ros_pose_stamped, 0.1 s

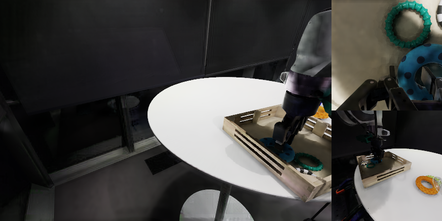R 428 74 27, -1 0 -100, -1 100 0, 43. Camera 278 557 360, 77 -42 -48, -50 -86 -4
pose: {position: {x: 0.4276, y: 0.0744, z: 0.0275}, orientation: {x: 0.006, y: -1.000, z: 0.001, w: 0.003}}
gripper: {position: 0.0430}

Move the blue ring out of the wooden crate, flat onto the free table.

pose: {position: {x: 0.4331, y: 0.0734, z: 0.0191}, orientation: {x: 0.003, y: -1.000, z: 0.000, w: 0.002}}
gripper: {position: 0.0436}
